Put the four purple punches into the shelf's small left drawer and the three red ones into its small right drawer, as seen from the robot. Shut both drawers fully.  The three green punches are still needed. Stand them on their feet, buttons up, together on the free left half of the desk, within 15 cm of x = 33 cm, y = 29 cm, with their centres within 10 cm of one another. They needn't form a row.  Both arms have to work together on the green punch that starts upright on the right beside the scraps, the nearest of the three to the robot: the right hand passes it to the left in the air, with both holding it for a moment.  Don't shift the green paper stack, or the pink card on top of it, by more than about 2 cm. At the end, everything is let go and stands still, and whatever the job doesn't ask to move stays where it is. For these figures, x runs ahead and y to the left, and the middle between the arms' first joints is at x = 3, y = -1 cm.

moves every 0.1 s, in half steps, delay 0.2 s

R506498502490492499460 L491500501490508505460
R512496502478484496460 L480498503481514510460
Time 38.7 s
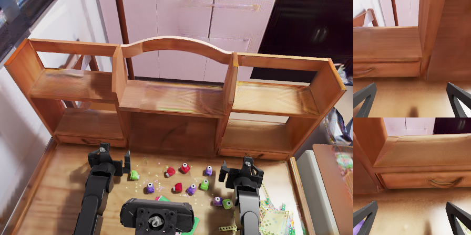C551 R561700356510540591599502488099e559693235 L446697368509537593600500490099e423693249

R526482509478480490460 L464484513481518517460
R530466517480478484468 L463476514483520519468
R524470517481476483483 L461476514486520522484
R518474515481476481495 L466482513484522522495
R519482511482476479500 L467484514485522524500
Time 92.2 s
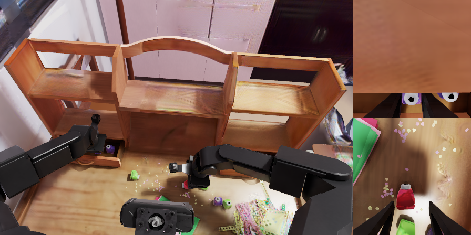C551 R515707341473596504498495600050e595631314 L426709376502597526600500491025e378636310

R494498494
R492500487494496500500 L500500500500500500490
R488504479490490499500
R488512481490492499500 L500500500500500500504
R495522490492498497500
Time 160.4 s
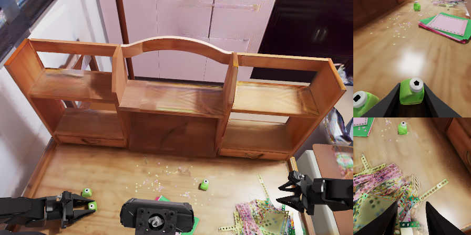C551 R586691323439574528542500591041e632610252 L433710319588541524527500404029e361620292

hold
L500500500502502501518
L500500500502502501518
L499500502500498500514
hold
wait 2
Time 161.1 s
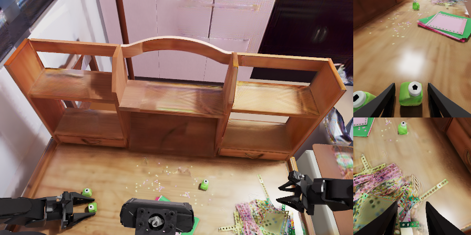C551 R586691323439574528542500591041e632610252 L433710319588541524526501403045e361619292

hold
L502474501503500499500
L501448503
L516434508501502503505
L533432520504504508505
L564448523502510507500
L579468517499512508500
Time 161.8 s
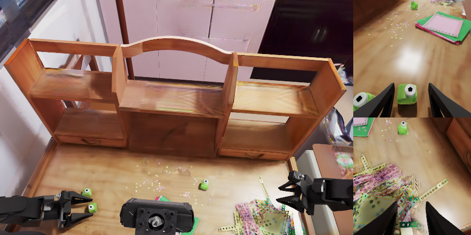C551 R586691323439574528542500591041e632610252 L433705318586546522525500403048e359616290

L584482519499512510500
L588480521499514508500
L583478523501514509500
L580478524503512510500e526524539
L582478521503514510500e530526540
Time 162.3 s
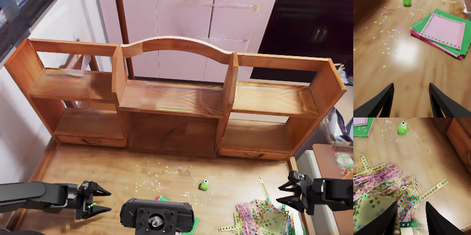C551 R586691323439574528542500591041e632610252 L449703321580558512516498401049e363617297

L582480519501512509500
L581486512500514511500
L581482518502514511500
L577482521502512511500
L578484519502512511500
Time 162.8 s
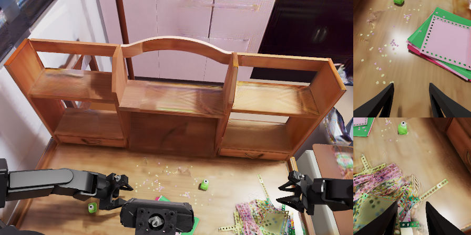C551 R586691323439574528542500591041e632610252 L467702325572570504506499400049e372623309

L575486522504512514500
L574486524504512514500
L573490528504512514500e567514549
L569494533505510515500e569514546
L571492534504508512500
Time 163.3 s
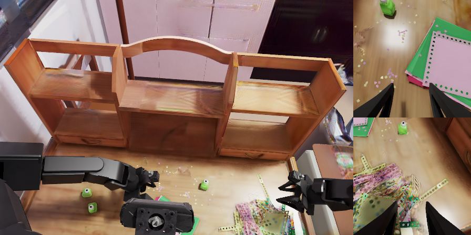C551 R586691323439574528542500591041e632610252 L485701327561579495494498400049e388627323

L570492529505510515500
L570490536507510515500
L569492533505510515500
L567496532505508517500
L565498532507508517500
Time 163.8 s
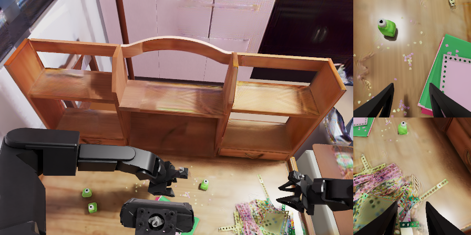C551 R586691323439574528542500591041e632610252 L503700331549587492485499401049e408629334

L568496530507510517500e591494526
L561496530507508517500e582494519
L543494528504502508500
L533492527504502506500
L528492529506502508500
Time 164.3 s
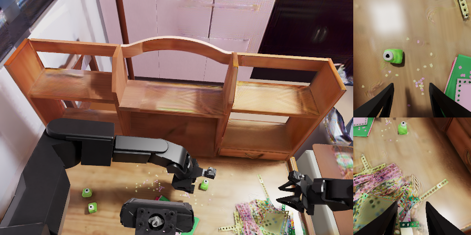C551 R586691323439574528542500591041e632610252 L519702334534593490475499403049e429628341

L533490527506502506500
L532490518504504506500
L517494517502502505500
L513496522504500506500
L512494519502500505500
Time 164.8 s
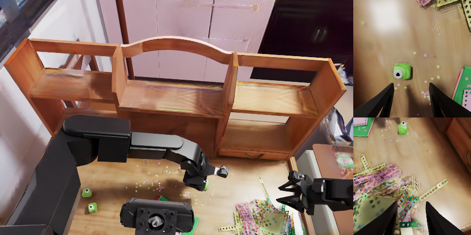C551 R586691323439574528542500591041e632610252 L526701336529595491472500404049e439627342

L514494515503500503500
L514494515505500504500
L511496517504502506500
L507494515
L504492514
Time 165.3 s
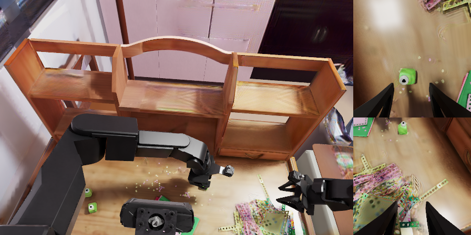C551 R586691323439574528542500591041e632610252 L529701338526596492470500405049e444626343

L497494514
L498494512
L498494512
L498494512
L497496509
L498498506
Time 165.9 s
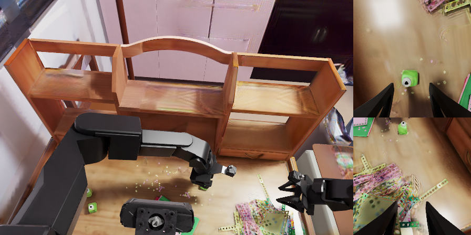C551 R586691323439574528542500591041e632610252 L530701338525596492470500405049e446625343

hold
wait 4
L496516499498508499500
L492530497498518499500
L492546504501512503500
L500552500
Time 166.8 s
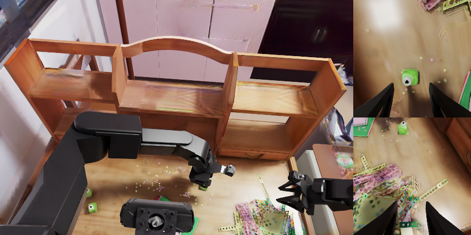C551 R586691323439574528542500591041e632610252 L529702339525596490465499406049e446625343

L507552492
L505554487498502499500
L503534492
L500516494
L505506493
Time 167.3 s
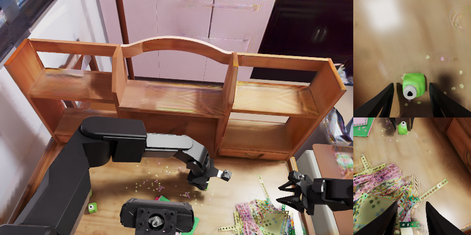C551 R586691323439574528542500591041e632610252 L529711340524597491462501407049e449628342

L505506491
L505500491498502499493
L503496491498502499493
L504496495501500498474e494510498
L504496495501500498479e494510498
L505478498501500496491
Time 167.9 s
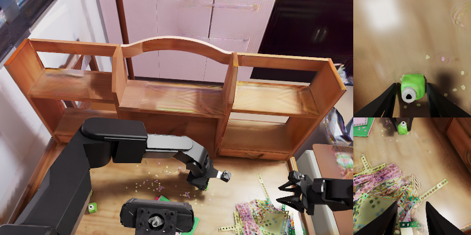C551 R586691323439574528542500591041e632610252 L529712341523597491462501408031e449629342

L506460502503500497493
L506436500502502494493
L504418506502500494493
L501426503499500497490
L497444490496502499490
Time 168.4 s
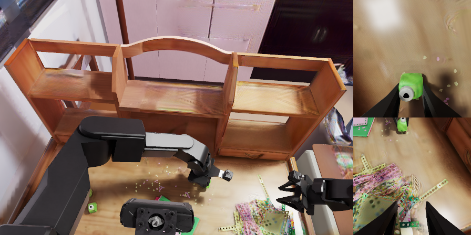C551 R586691323439574528542500591041e632610252 L529706340523597492462502408029e448628342

L497470490e487496502
L498482495
L500490500
L499494497
L499494497
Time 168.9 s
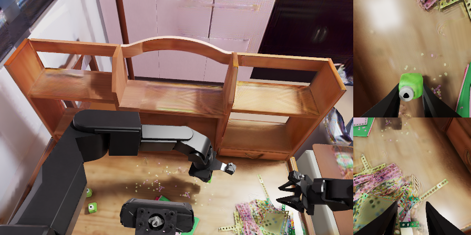C551 R586691323439574528542500591041e632610252 L529697340524597491462501408029e446623343

L499496497
hold
hold
hold
hold
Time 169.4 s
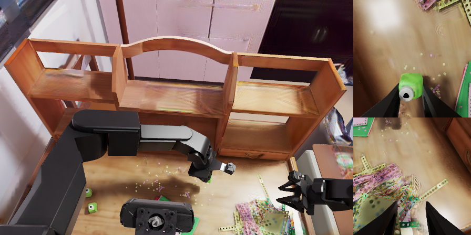C551 R586691323439574528542500591041e632610252 L529697340524597491461501408029e444623343

hold
L479500499499498502490
L461502497499494502490
L441502498500492500490
L435504492500492500490
L434502489499492502490
L435502485499492502490
L434500487500492500490e429514483
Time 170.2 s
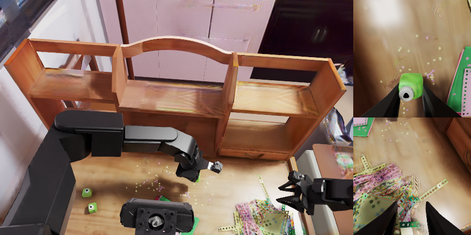C551 R586691323439574528542500591041e632610252 L517697340524597493468501405029e433623343

L432502489500494500490e426514480
L434502489498492499490
L435500492499492502490
L435500492500492500490
L435502492500492500490
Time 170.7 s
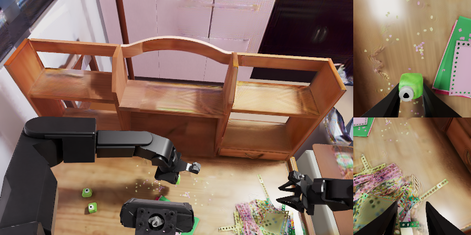C551 R586691323439574528542500591041e632610252 L500697338523597494476500403029e415625339

L433502491499490502490
L435502492502490501490
L434502489502492501490e436504465
L432504489499492502490e438504461
L435502492497490501490
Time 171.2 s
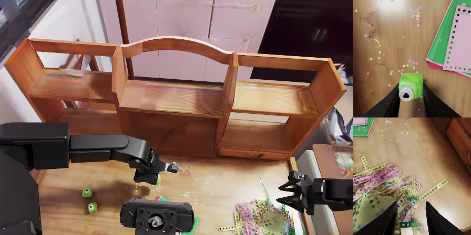C551 R586691323439574528542500591041e632610252 L483697338522597497485501401029e399623332

L436500494500490500490
L434500494500492500490
L431504490499492502490
L432504493501490503490
L433504491499490502490
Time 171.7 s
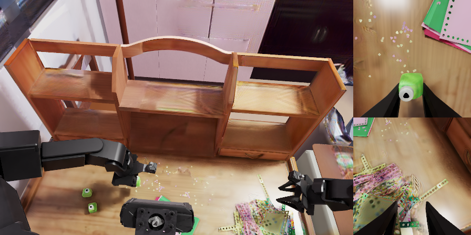C551 R586691323439574528542500591041e632610252 L465698336521598498494500400029e384621322

L433504491499492502490
L432504495499490502490
L431504492499490502490e456492450
L431506490499490502490e459492449
L439514493499490502490
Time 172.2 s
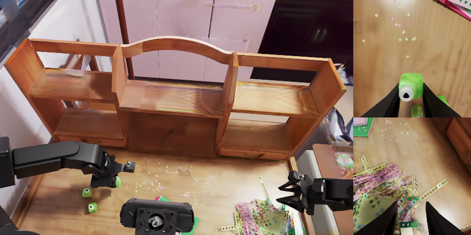C551 R586691323439574528542500591041e632610252 L448698335520598501502500400029e373617312

L446522498499492502490
L468520499
L477530498
L487538500497498503490
L489540494495498502490
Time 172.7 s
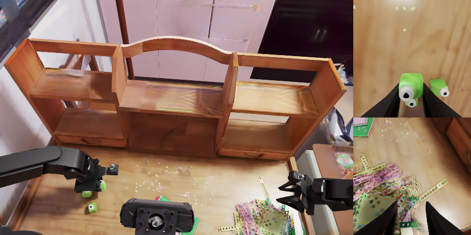C551 R586691323439574528542500591041e632610252 L437700333520598502507500400029e366615303

L494534500
L500528500
L501526504
L499526504
L498528506501500503490
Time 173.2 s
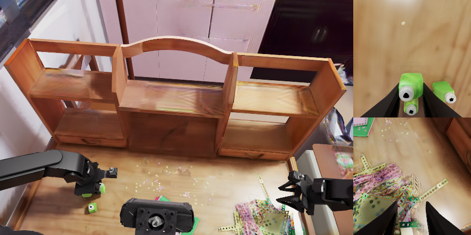C551 R586691323439574528542500591041e632610252 L436706333520598501508499400029e367617304

L499528504
L499526502
L499520502
L499514502
L500512500
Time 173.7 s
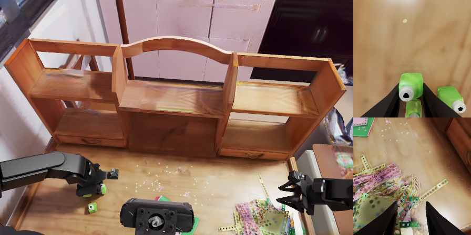C551 R586691323439574528542500591041e632610252 L435709334520598502508500400029e368619305

L500512500
L500512500
L500512500
L500508500
L499504502
hold
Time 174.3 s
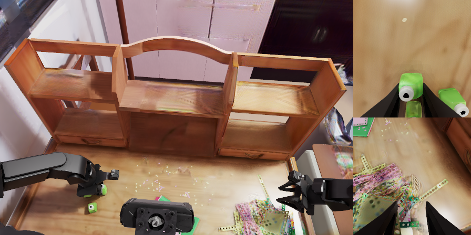C551 R586691323439574528542500591041e632610252 L436710334519598501508500400029e368620305

hold
hold
L498500499500500500518
L498500499500500500518
L500500500500500500514
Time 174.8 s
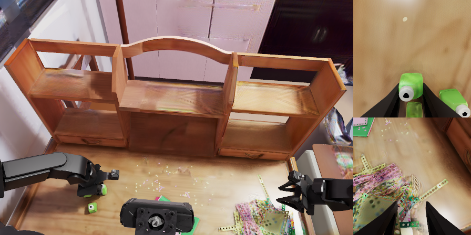C551 R586691323439574528542500591041e632610252 L436711334519598501508500400031e368620305

hold
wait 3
L498476506504500499500
L499452510506500500500
L493420508506500489500
L490396511508500477500
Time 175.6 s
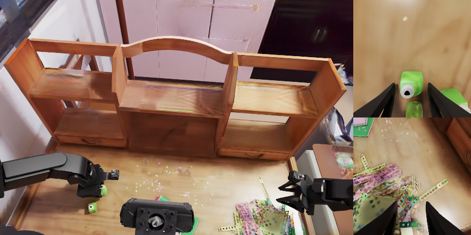C551 R586691323439574528542500591041e632610252 L435710334518598502508500400045e368619304

L473406511510498472500
L466424505508498465500
L467442497503498469500
L464450500501496475500
L478468509503496486500
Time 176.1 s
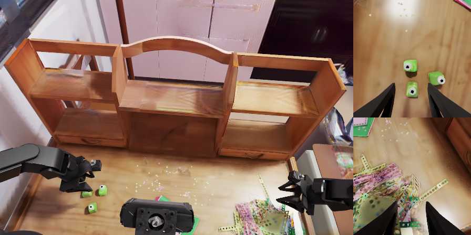C551 R586691323439574528542500591041e632610252 L431693332541591503507500400045e360609293

L484482515504496499500
L497486514
L502486513
L502486513
L502486513
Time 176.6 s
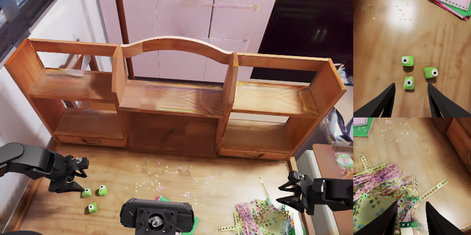C551 R586691323439574528542500591041e632610252 L427689331548588502508498400045e357606287

L500490511
L499496504
hold
hold
hold
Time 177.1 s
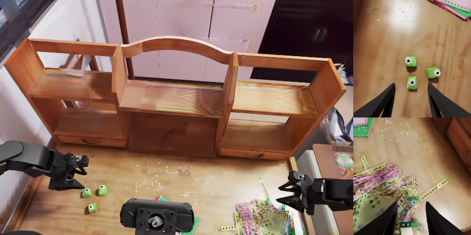C551 R586691323439574528542500591041e632610252 L427688333548588504508500400045e357605287

hold
hold
hold
hold
hold
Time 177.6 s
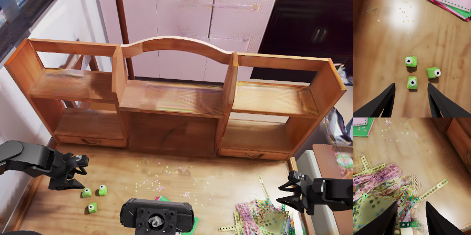C551 R586691323439574528542500591041e632610252 L427687333548587504508500400045e357605287

hold
hold
hold
hold
hold
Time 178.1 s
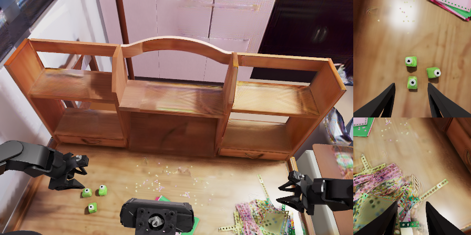C551 R586691323439574528542500591041e632610252 L427687333548587504508500400045e357605287

done
